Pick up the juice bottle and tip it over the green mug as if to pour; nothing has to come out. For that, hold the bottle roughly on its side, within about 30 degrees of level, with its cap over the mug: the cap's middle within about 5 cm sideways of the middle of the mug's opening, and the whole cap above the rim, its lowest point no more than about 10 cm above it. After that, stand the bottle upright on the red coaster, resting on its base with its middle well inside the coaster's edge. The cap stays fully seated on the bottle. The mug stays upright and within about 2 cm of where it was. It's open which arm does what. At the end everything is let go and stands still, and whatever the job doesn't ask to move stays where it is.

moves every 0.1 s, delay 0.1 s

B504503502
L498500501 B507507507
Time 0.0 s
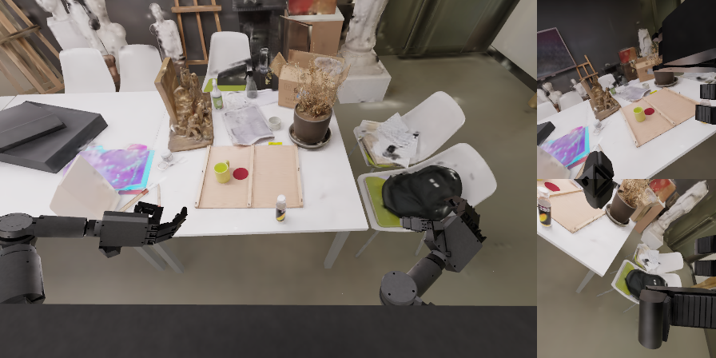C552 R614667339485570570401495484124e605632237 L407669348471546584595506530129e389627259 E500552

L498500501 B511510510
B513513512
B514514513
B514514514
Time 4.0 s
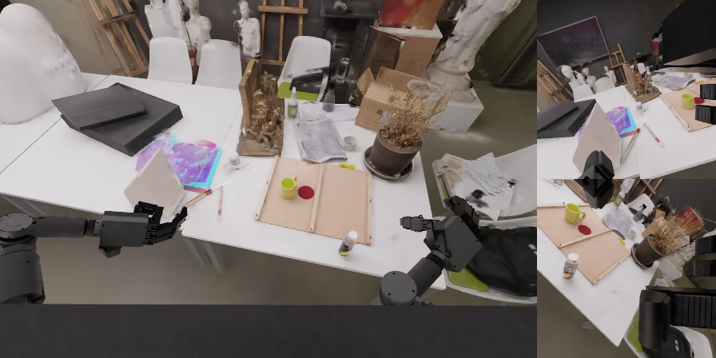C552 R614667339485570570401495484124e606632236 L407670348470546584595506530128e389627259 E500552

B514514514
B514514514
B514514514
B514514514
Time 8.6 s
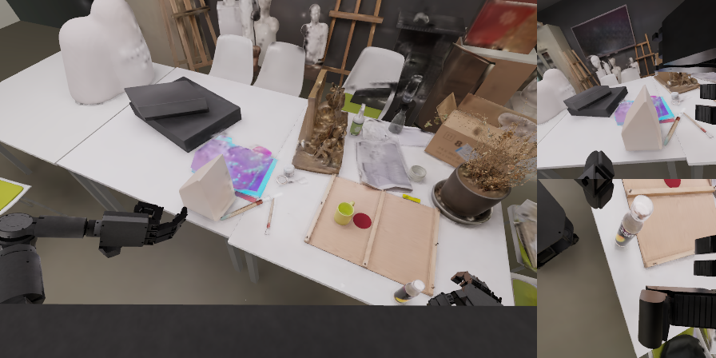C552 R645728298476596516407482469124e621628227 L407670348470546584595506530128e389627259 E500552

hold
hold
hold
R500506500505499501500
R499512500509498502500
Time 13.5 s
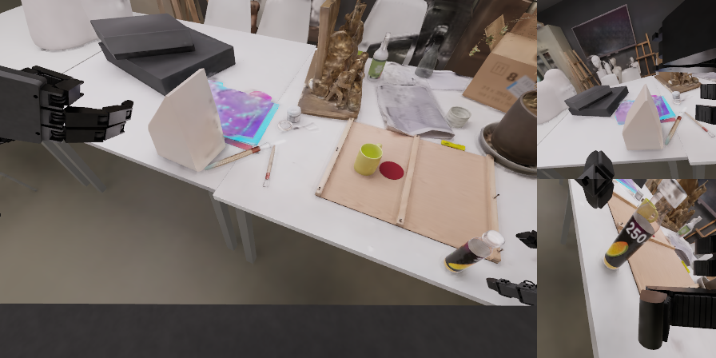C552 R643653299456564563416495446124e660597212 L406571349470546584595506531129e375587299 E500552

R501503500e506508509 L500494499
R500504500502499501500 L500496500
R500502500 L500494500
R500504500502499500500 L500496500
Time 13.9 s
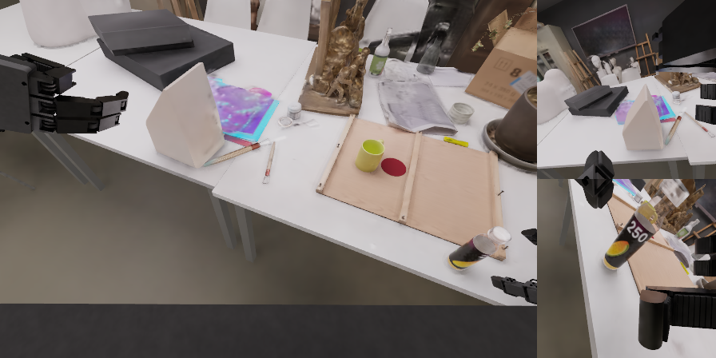C552 R643649299455562564417496445124e662595214 L406566349470546584595506531129e375583301 E500552

L500495499
R500503500e504503507 L500496500
Re503500506 L500494500
L500495500
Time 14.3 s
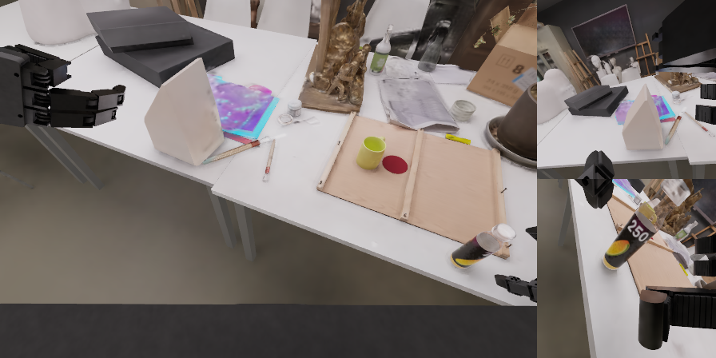C552 R643647299454561565417497445124e663594215 L406564348470546584595506531129e374581302 E500552

L500496500
L500497500
hold
hold
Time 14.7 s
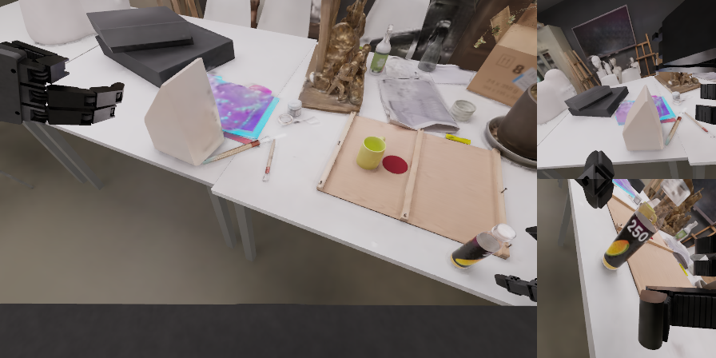C552 R643647299454561565417497445124e663594216 L406563348470546584595506531129e374580302 E500552

hold
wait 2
R497502504
R494504509
R493505511
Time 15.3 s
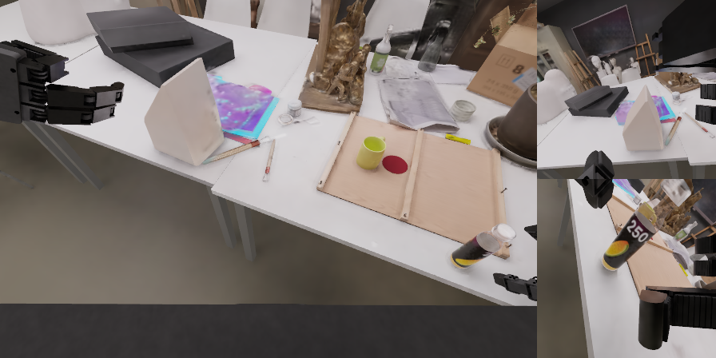C552 R642647300454561565417497445124e662595216 L406563348470546584595506531129e374579302 E500552

R492505510
R492505510
R493505511
R493505511499500501482
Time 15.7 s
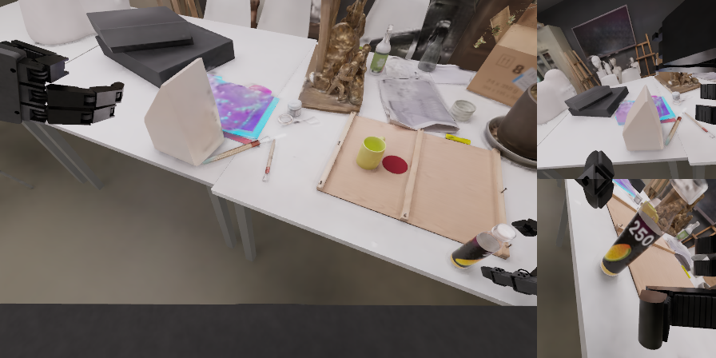C552 R639650305454561565417497445124e660599217 L406563348470546584595506531129e374579302 E500552

R492505511499500501482
R492505510
R493505510
R493505511
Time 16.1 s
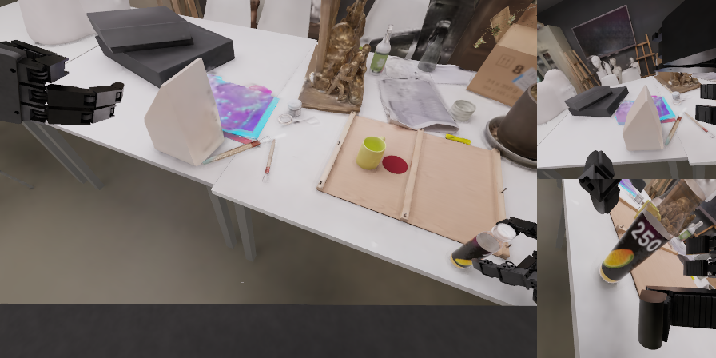C552 R636652309454561564417496445103e658603218 L406563348470546584595506531129e374579302 E500552

R492504511
R492503511501500500479
R493502510500500500479
R496501506500500500460
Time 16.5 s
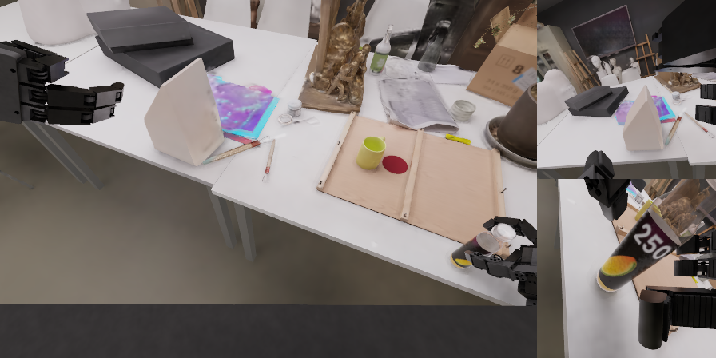C552 R633653314454561565417496445079e655606220 L406563348470546584595506531129e374579302 E500552

R499500502500500500460
R500500500500500500472
R500501499500500500461
R500500500500500500471
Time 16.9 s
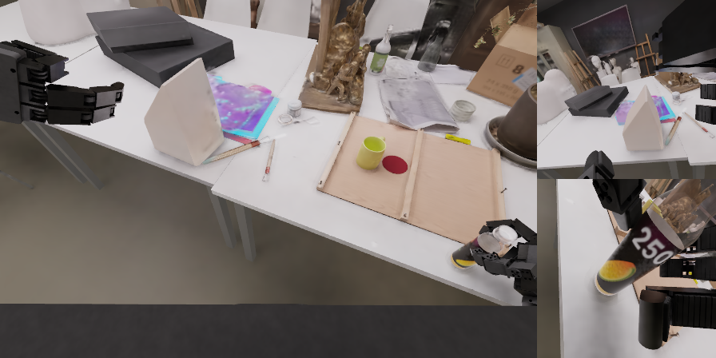C552 R632653315454561565417496445036e655607220 L406563348470546584595506531129e374579302 E500552

R500500500500500500472
R500501500500500500473
hold
R500489500
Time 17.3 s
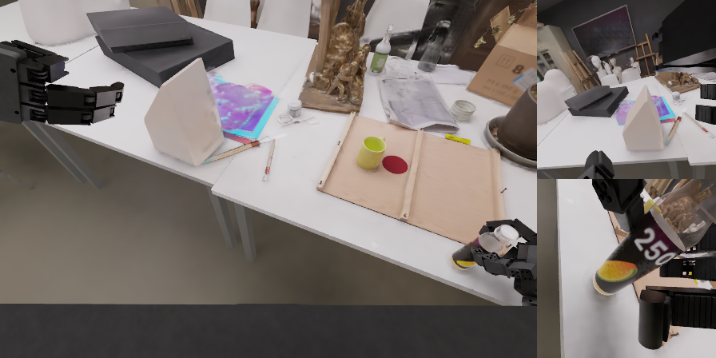C552 R632653315454561565417496445035e655606220 L406563348470546584595506531129e374579302 E500552

R500478500
R499471504
R497467508
R494464514
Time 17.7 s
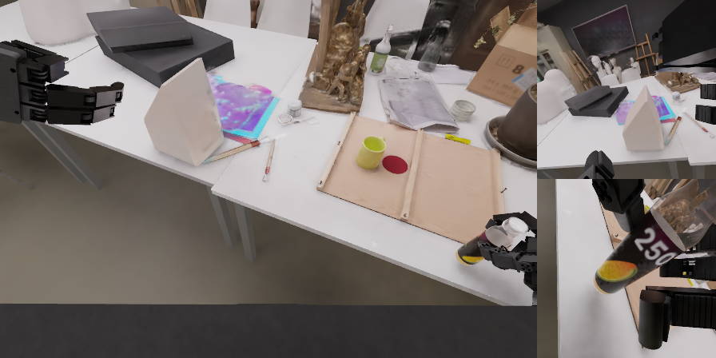C552 R631642317454562564417496445035e660602222 L406563348470546584595506531129e374579302 E500552

R493463519
R496480512
R499496503
hold
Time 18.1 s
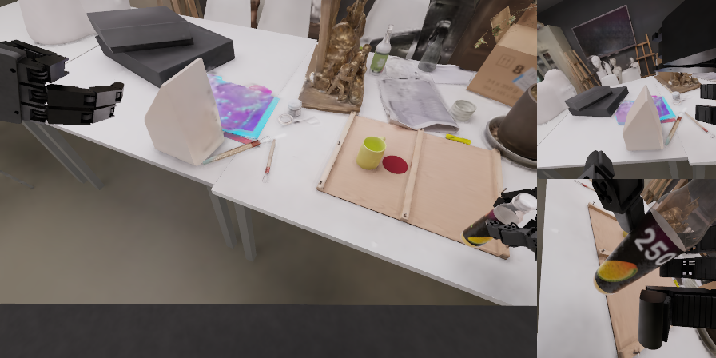C552 R630632322454561565417496445035e663598225 L406563348470546584595506531129e374579302 E500552

hold
hold
R498500502501499499490e499501501
R493499509502496496490e498504503
R486499518504493493490e496507507
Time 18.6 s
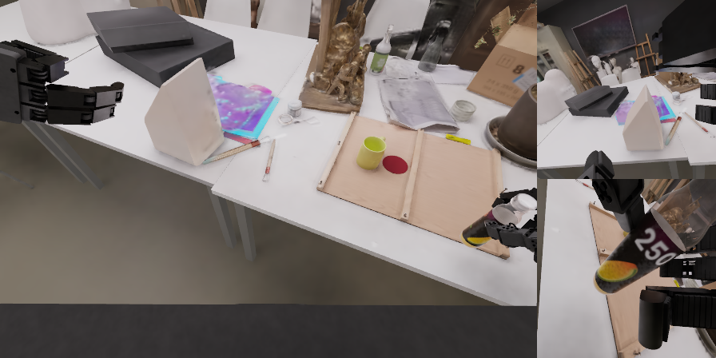C552 R629632322454562564418498443035e662599226 L406563348470546584595506531129e374579302 E500552

R480499525505490489490e494511511
R474499532506488485490e492513515
R470501538506487481490e490515520
R467503544507486478490e488516525
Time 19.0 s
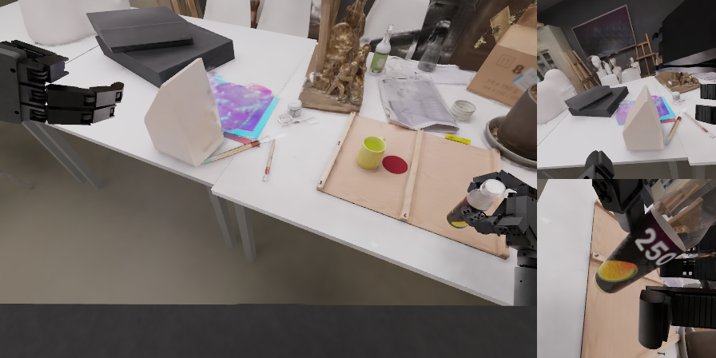C552 R620632334457566562429518431035e659603231 L406563348470546584595506531129e374579302 E500552

R466507548506486475490e486515529
R468510553504487472490e485513534
R471512556503488471490e484510538
R477513559502490469490e482507542
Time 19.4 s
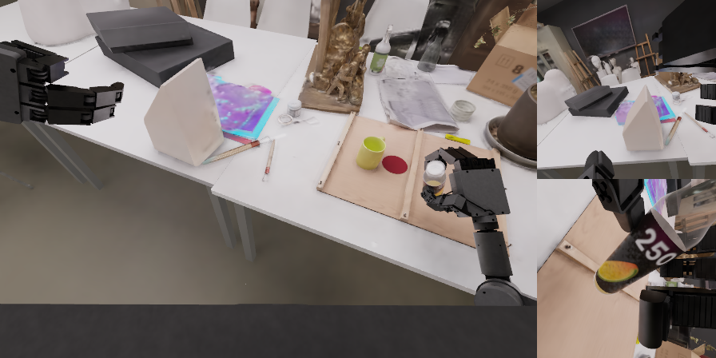C552 R605637356473576559458545421035e653609245 L406563348470546584595506531129e374579302 E500552

R483513561501492468490e481502544
R490512562500494469490e481498546
R498509560499497470490e481493545
R505504558498499471490e482489543
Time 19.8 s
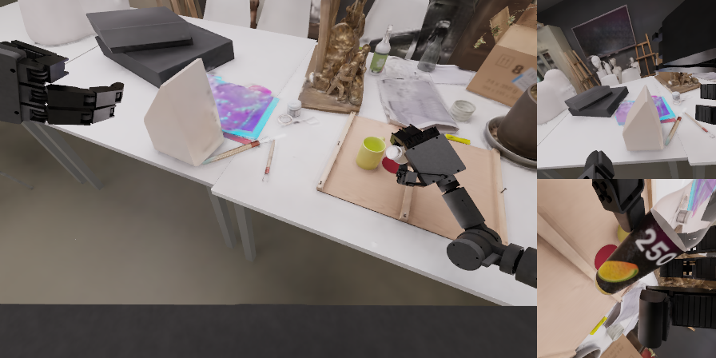C552 R600643382505582557493557418035e646609263 L406563348470546584595506531129e374579302 E500552

R510499553497500473490e483486540
R513496546497501476490e484484535
R515493539498502480490e486484530
R514491532498503484490e488485524
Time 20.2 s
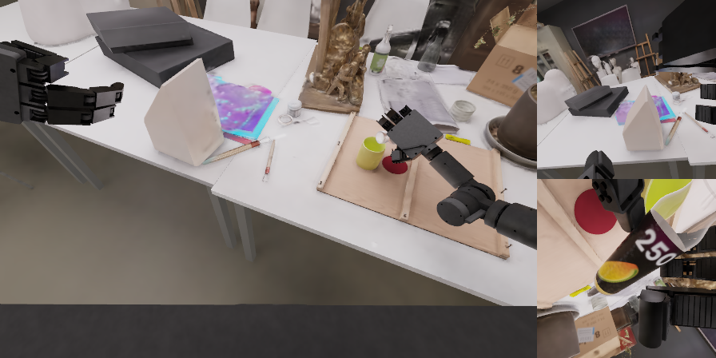C552 R605643404537576553514552416035e639604279 L406563348470546584595506531129e374579302 E500552

R511491522499502488490e491489517
R506494512499501493490e495494509
R502498504e498498503
hold
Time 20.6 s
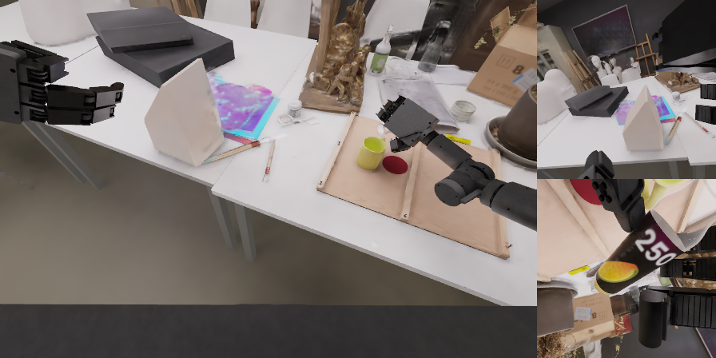C552 R608641411549571550519547414035e636599286 L406563348470546584595506531129e374579302 E500552

hold
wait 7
R497499501500501507490e497503500
R491498501500506523490e489510498
R487496500500511542490e481519494
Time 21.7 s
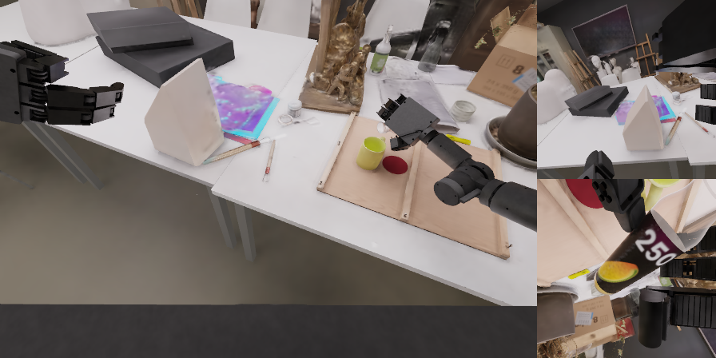C552 R608640412543576549512549413035e634601285 L406563348470546584595506531129e374579302 E500552

R489497498500515557490e473526490
R500499495501519563490e467528487
R512506490503521564490e465527485
R521513485504521556490e467522485
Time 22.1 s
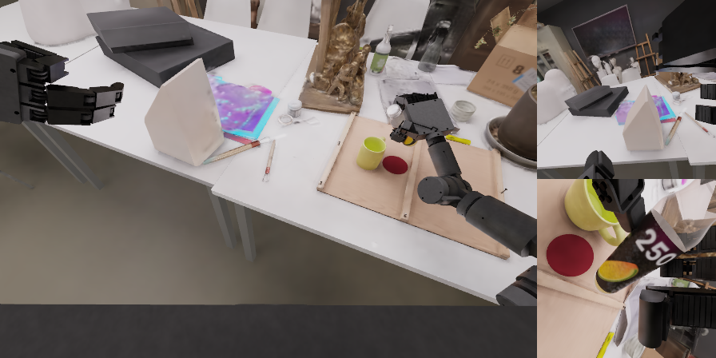C552 R606639411480586547452534419035e623611281 L406563348470546584595506531129e374579302 E500552

R523517482503519543490e474517486
R516514486502512526490e484510491
R505506495501505510490e493503497
hold
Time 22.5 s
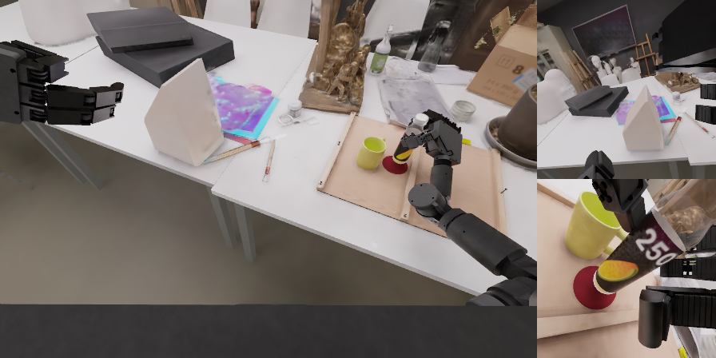C552 R614645404451564559425502434035e613617276 L406563348470546584595506531129e374579302 E500552

hold
hold
hold
R500503500
R500506500
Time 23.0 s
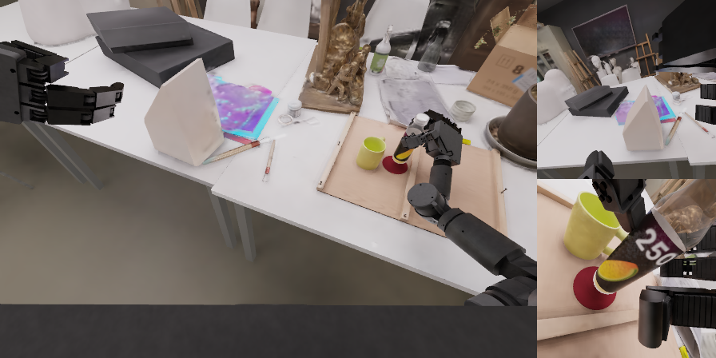C552 R614645404451564559424502435035e613617276 L406563348470546584595506531129e374579302 E500552

R499506500
R499505500
R499504501
R500504501
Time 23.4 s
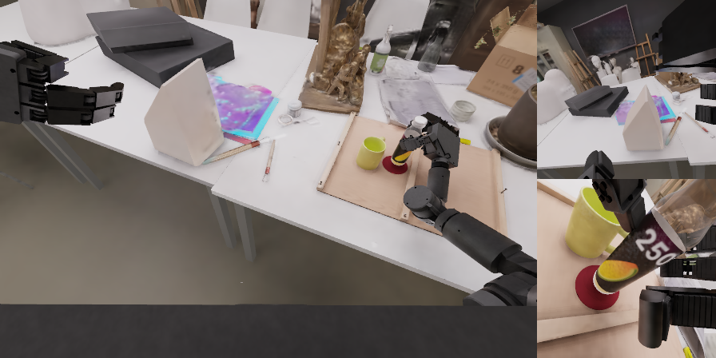C552 R613648405450564559424501435035e613616278 L406563348470546584595506531129e374579302 E500552

R501503500
R501503500
R500503501
R500504500
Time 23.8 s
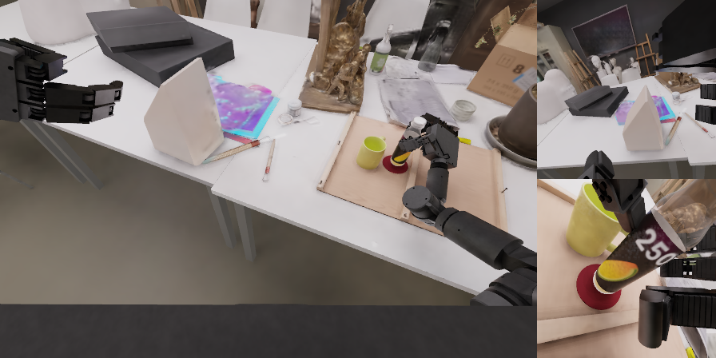C552 R613648405451564559424501435035e614615280 L406562348470546584595506531129e374579302 E500552

R500503500
R500503501
R500503500e502500502
R500502500
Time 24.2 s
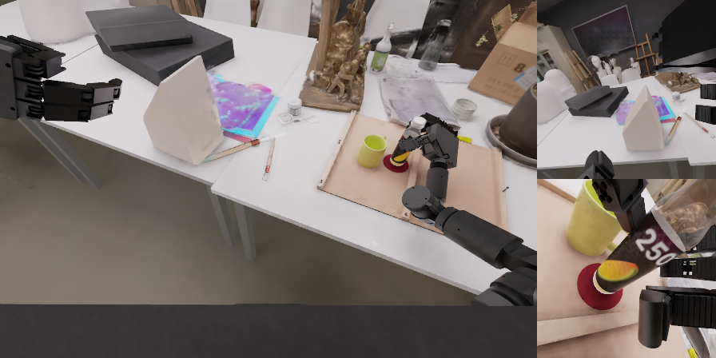C552 R613648405450564559424501435035e615614280 L406561348470546584595506531129e374578302 E500552

R501503500
R500503500
R500503500
R499502501
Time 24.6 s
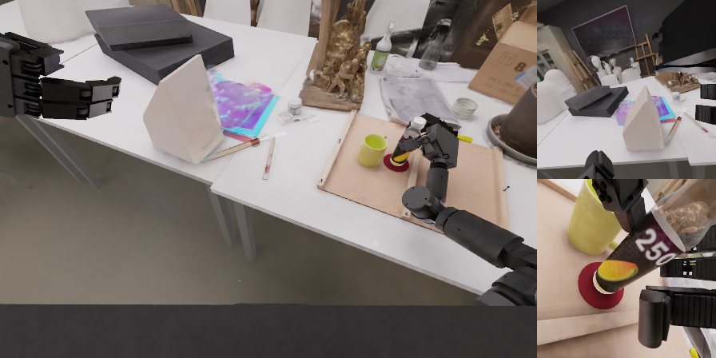C552 R613648405451564559424501435035e615614280 L406560348470546584595506531129e374577303 E500552

R499502501
R500503500
R500503500
hold
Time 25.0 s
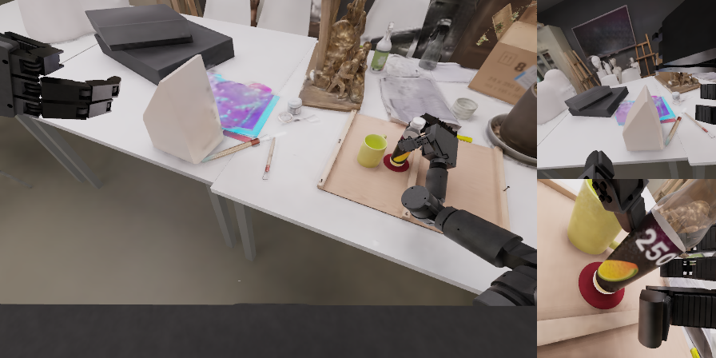C552 R613649405451564559424501435035e615614281 L406560348470546584595506531129e374577303 E500552

hold
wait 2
R500500500500500500540
R500500500500500500540
R500501500500500500540
